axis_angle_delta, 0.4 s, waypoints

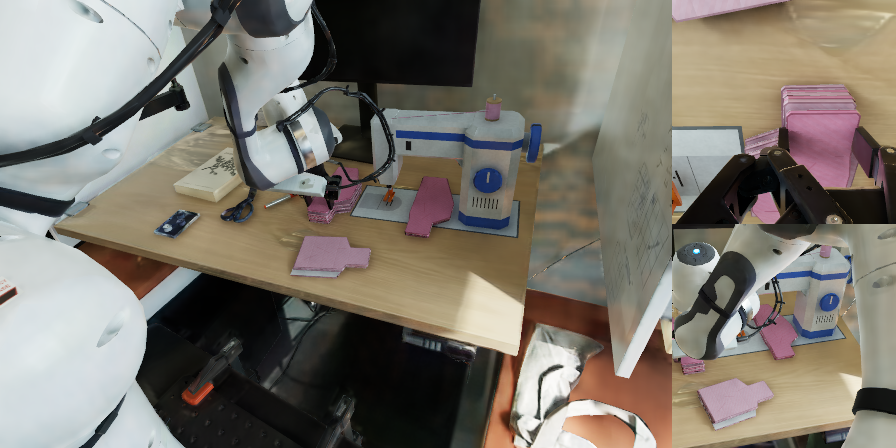R 644 235 39, 27 6 -96, -22 98 0, 53. Camera -14 -303 610, 64 48 -60, 53 -84 -11

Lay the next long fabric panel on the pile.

position: -0.3 -0.1 0.0; rotation: 0.04 -0.66 -0.75 1.4; gripper: 3.5
